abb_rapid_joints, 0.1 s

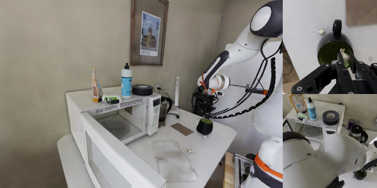R joints -49 6 -6 -137 0 144 61, 290 -403 159, -1 1 -100, 90 -44 -2, 17. Camera 193 550 544, 57 -77 -28, -79 -61 4
MoveAbsJ [-48.6,6.0,-5.5,-137.5,0.2,143.6,61.0], vmax, fine, tool0;
g_MoveTo 17.3;

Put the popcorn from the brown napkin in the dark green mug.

MoveAbsJ [-49.7,5.4,-6.2,-138.0,0.6,144.5,57.7], vmax, fine, tool0;
g_MoveTo 17.0;
